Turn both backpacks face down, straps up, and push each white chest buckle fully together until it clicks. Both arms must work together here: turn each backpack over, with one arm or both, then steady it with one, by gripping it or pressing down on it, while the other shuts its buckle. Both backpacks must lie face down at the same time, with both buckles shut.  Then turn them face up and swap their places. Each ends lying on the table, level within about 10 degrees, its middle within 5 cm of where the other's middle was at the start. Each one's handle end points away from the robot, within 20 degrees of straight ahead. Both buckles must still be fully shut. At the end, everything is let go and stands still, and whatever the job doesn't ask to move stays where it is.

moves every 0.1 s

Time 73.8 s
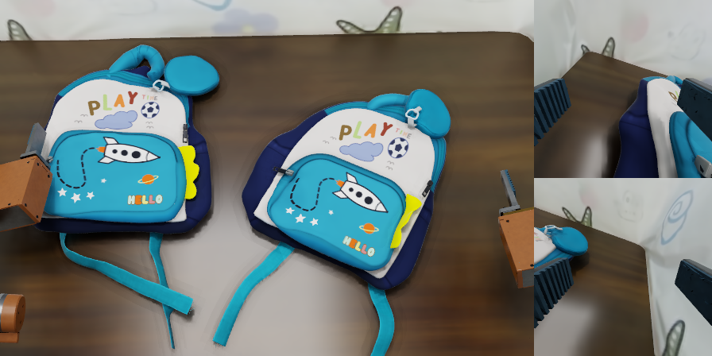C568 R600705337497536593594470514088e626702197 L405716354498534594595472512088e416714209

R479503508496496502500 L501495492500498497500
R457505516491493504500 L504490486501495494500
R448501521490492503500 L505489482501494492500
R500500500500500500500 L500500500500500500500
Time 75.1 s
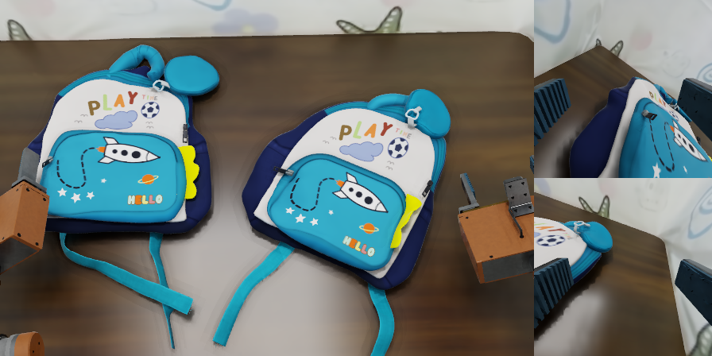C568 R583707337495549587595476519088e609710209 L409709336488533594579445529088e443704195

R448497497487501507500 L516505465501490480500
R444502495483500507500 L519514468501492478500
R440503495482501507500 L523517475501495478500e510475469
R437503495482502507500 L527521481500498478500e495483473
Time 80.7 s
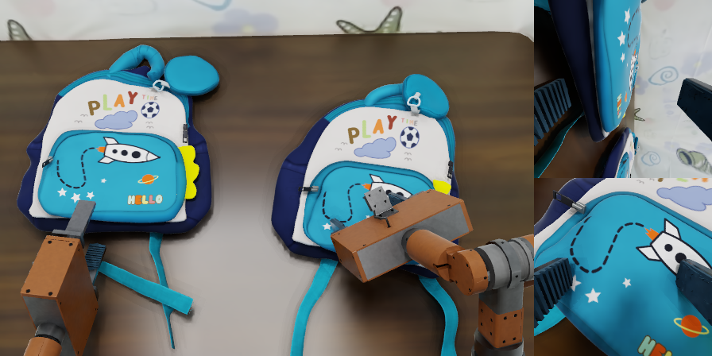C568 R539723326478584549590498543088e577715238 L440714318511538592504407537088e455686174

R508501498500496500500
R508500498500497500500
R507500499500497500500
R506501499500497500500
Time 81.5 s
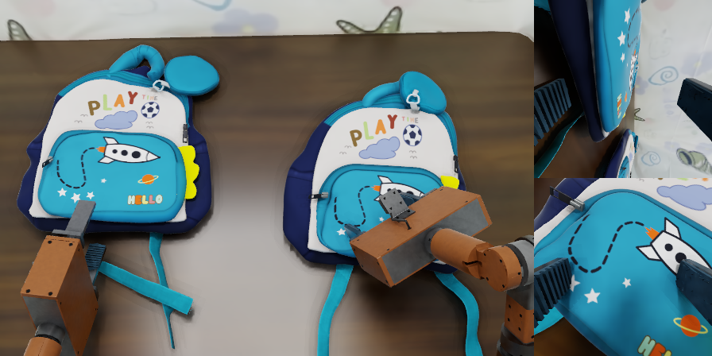C568 R544723325473584547585498552088e584716239 L440714318511538592504407537088e455686174

R505500499500498500500
R504500499500498500500
R505500500500498500500
R505501500500498500500
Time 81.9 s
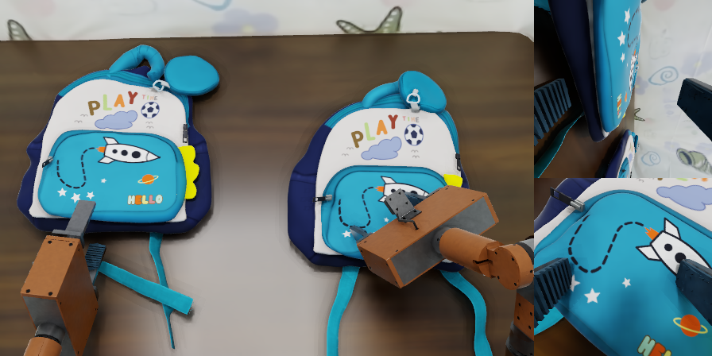C568 R546723325471584546583498555088e586716240 L440714318511538592504407537088e455686174

R505501499500498500500
R505500499500498500500
R505501499499498500500
R503501499
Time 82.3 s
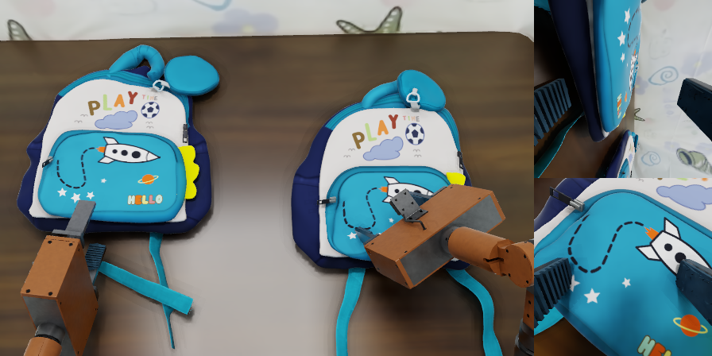C568 R548723324470584545582499558088e589716240 L440714318511538592504407537088e455686174

hold
hold
hold
hold
hold
R500500500
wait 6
R500488498500501501500
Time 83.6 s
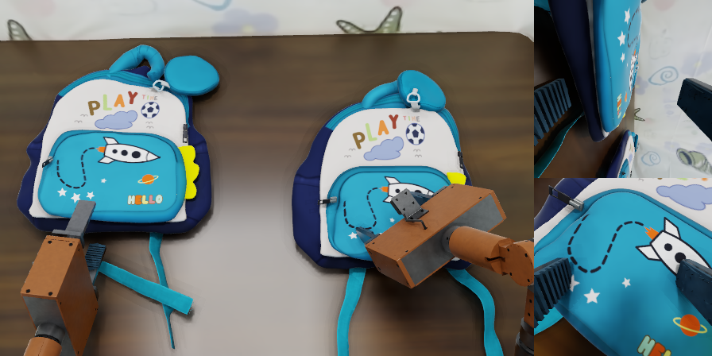C568 R548722324470585544582499558088e588716242 L440714318511538592504407537088e455686174

R500476497501503502500
R500469494501510501500
R499465490499516501500
R496467489500520503500
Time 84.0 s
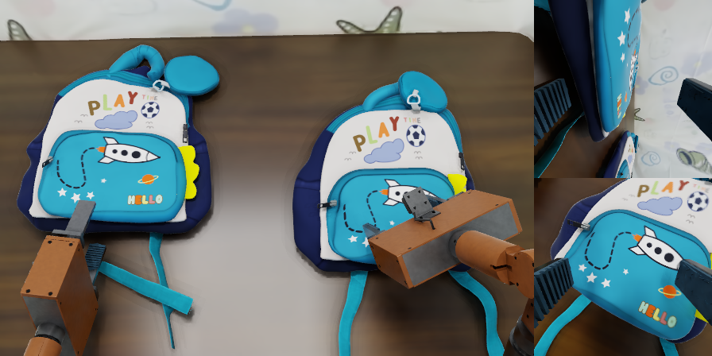C568 R549710320478585548591501540088e579715247 L440714318511538592504407537088e455686174

R497472489501524505500
R497481487502524508500
R498487488504524509500
R500495487505524510500
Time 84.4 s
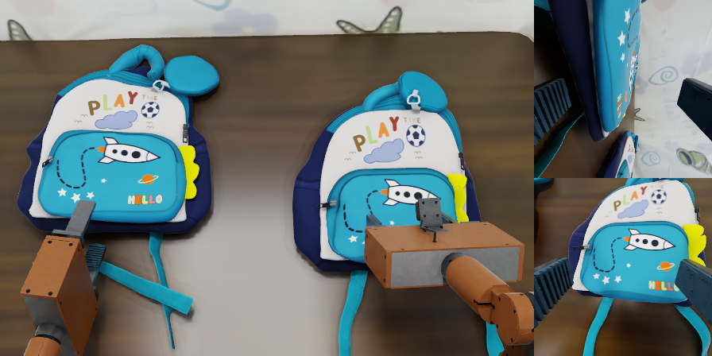C568 R549702316488580558599512503088e568712239 L440714318511538592504407537088e455686174

R500499489507524512500
R501506487507522513500
R501509487507521514500
R502512488508521514500
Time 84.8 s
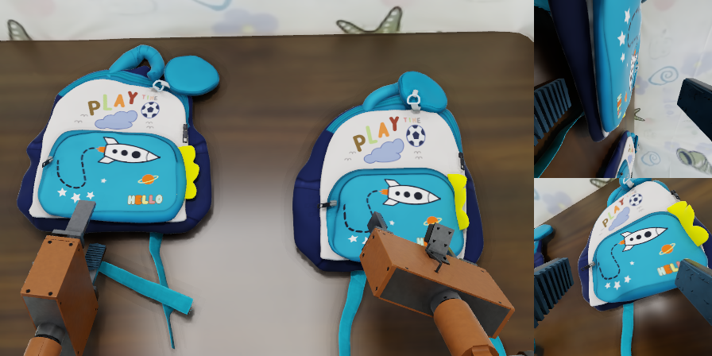C568 R550703312495570571589535472088e572710212 L440714318511538592504407537088e455686174

R501512489509520515500
R501512488508518516500
R503510489508518516500e512474444
R501508490507517517500e504472450
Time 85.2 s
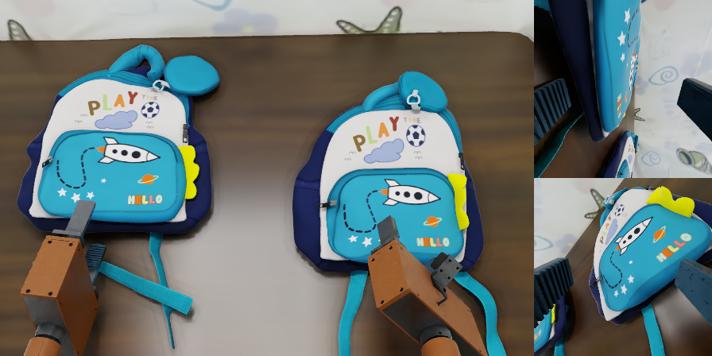C568 R551707309501558581566561456088e581702188 L440714318511538592504407537088e455686174

R500508489507517519500
R500506490507516519500
R500503492507515519500
R500502494507514520500
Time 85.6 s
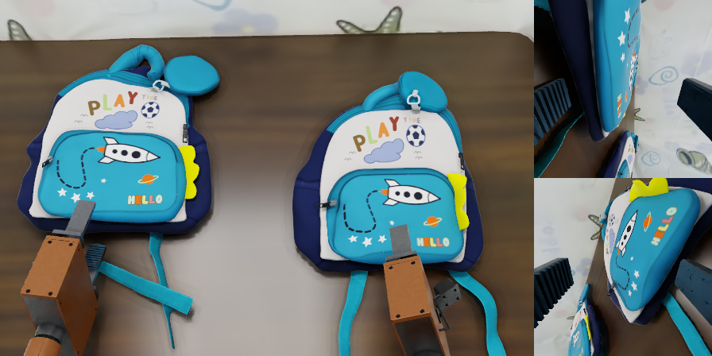C568 R551708306504549587532582452088e581691174 L440714318511538592504407537088e455686174

R500501493506513520500
R500499494505512520500e485473478
R499499495505511520500e483473480
R500501496502507511500
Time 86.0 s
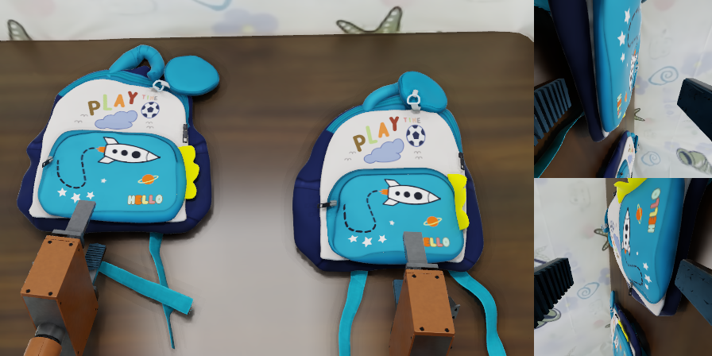C568 R550707304506544590499590456088e576682166 L440714318511538592504407537088e455686174

R500501498
hold
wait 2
R500520502506499499500 L504512502501499499500
R500540505511499499500 L508524504
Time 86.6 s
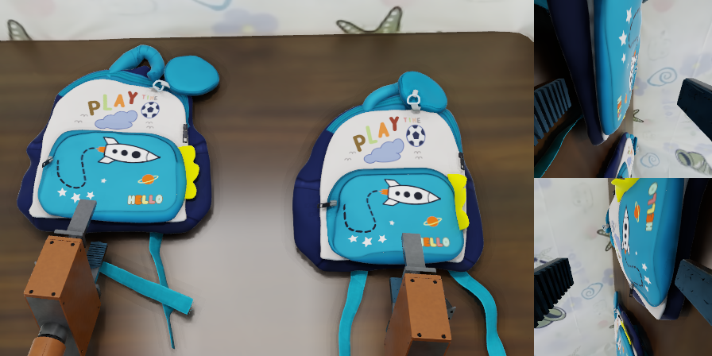C568 R550713305506538593498593463088e576680165 L441717319510536593504407536088e454687174

R500544501506499499500 L507527502
R499537500503500499500 L504522501501500500500e484507498
R499519501e496503504 L501512500e486505498
R499505500 L501504499
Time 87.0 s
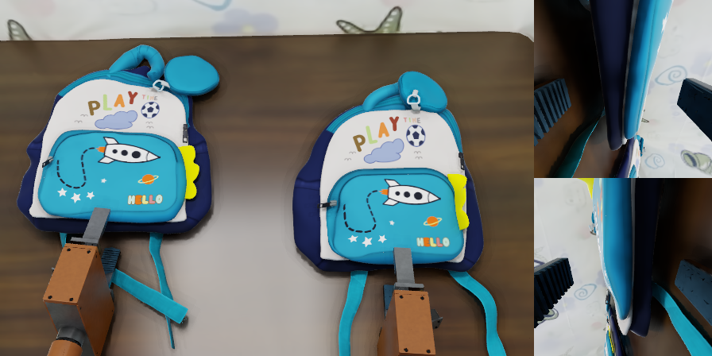C568 R550725305506533594499594466088e574680165 L443725319510536593503407535088e450688174

hold
hold
hold
R499501500 L500502500
R500503500 L500504500
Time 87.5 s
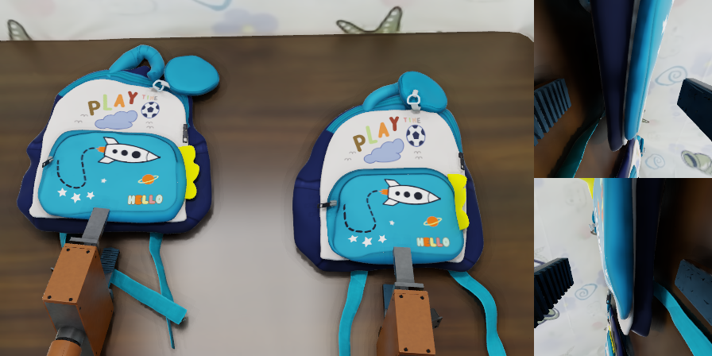C568 R550725305506533594499594467088e574680165 L443725319510535593503407535088e450688174

R500504500 L500504500
R500505500 L500504500
R500505500 L500504500
R500504500e510507503 L500504500e492503500
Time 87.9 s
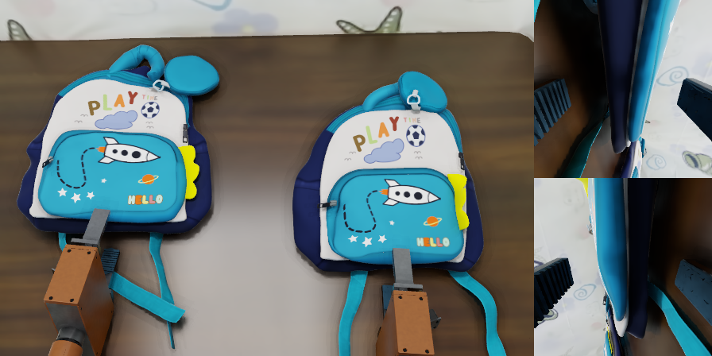C568 R550727305506533594499594467088e575681166 L442727319510535593503406535088e449689174

R499504500e512508504 L500504500e492503500
R499504501 L501504500
R500500500 L500500500
R500500500 L500500500
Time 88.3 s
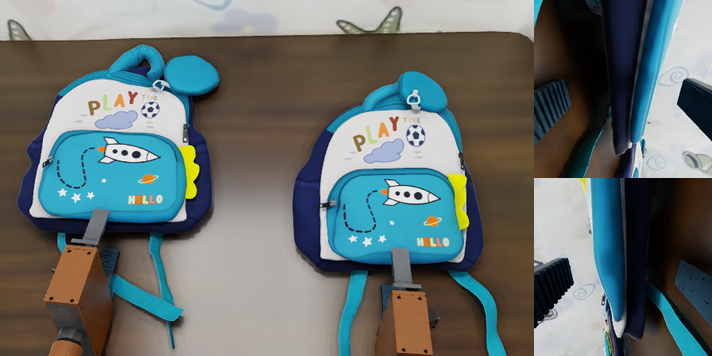C568 R550728306506533594499594467088e578684167 L442727320510535593503406535088e447689174

hold
hold
R500502500
R500504500
R500500500
